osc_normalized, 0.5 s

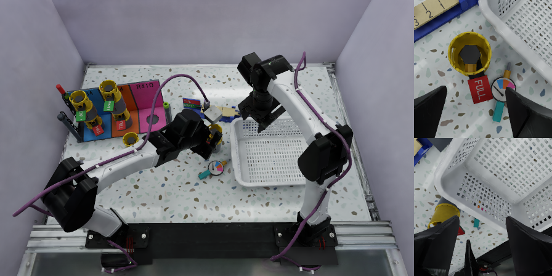R 325 -141 193, 13 -15 -98, -76 -65 0, 60. L 291 17 138, 56 -55 -62, -69 -72 1, 79. Camera -165 19 967, 49 -1 -87, -1 -100 0

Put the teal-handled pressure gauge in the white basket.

[-0.003, -0.004, -0.006, -0.008, 0.004, 0.003, -0.41, 0.201, -0.108, -0.129, 0.011, -0.004, -0.016, -0.87]
